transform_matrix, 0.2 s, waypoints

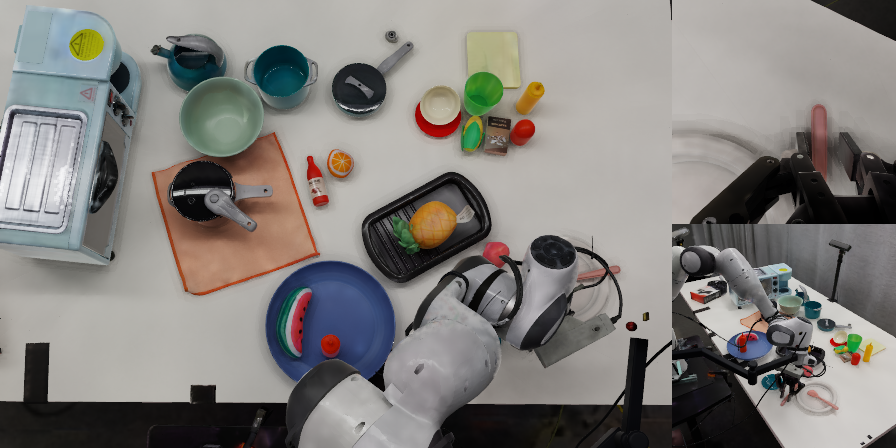R 368 -467 19, -36 -17 -92, -45 89 1, 32. Camera 302 -82 1384, 21 1 -98, 2 -100 0
matrix: -0.819 -0.448 -0.360 0.368 -0.413 0.894 -0.172 -0.467 0.399 0.008 -0.917 0.019; gripper: 0.032

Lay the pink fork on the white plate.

matrix: -0.824 -0.441 -0.357 0.368 -0.403 0.898 -0.178 -0.467 0.399 -0.003 -0.917 0.016
